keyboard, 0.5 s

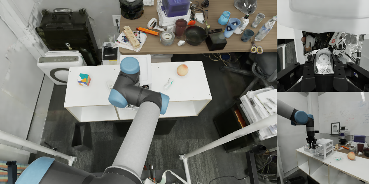R -34 856 403, 0 100 0, 100 0 7, 32. Camera 1303, 0 89 45, 100 0 0

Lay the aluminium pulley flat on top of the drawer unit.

> d1 r1 x32
